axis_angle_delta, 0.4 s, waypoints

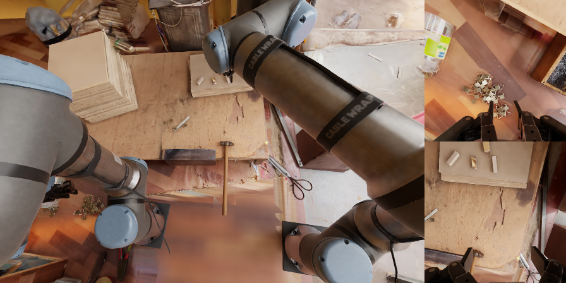R 541 -19 252, 0 0 -100, 32 -95 0, 88. L 66 640 51, 0 0 -100, 56 -83 0, 33. Camera 81 -4 767, 36 11 -93, 13 -99 -7

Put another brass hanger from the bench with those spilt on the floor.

right gripper: 8.8
left position: 12.7 -10.7 0.9; rotation: 0.00 0.00 -1.00 16.3; gripper: 3.2
